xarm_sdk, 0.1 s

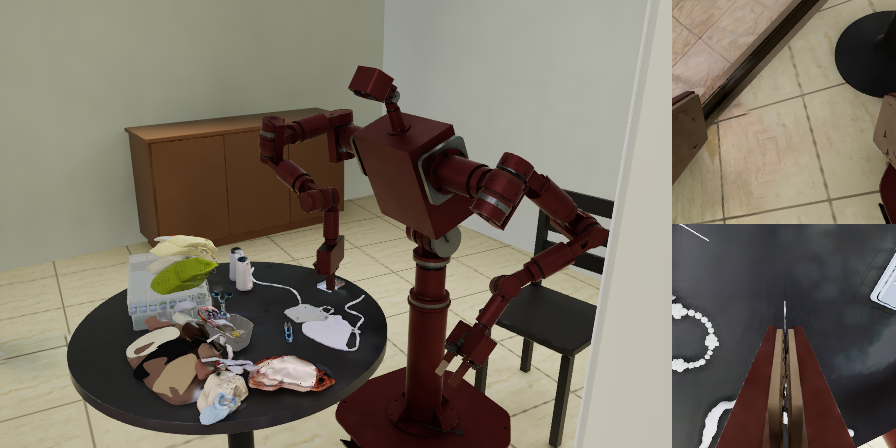R 369 -23 48, 1 -1 -100, -74 -68 0, 0. L 267 406 -53, 68 0 -73, -25 -94 -23, 74. Base. Camera 1188 1410 850, -47 -81 -34, -86 50 0
right.set_servo_cartesian([369.2, -22.8, 47.7, -179.8, -0.6, -47.4])
right.set_gripper_position(3)
left.set_servo_cartesian([267.4, 406.4, -53.4, -162.8, -40.1, -25.9])
left.set_gripper_position(850)
base.move(0.0, 0.0, 0.0)

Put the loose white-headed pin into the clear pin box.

right.set_servo_cartesian([369.2, -23.0, 47.7, -179.8, -0.6, -47.4])
right.set_gripper_position(0)
left.set_servo_cartesian([267.5, 406.4, -53.4, -162.9, -40.1, -25.9])
base.move(-7.8, -3.0, -1.2)
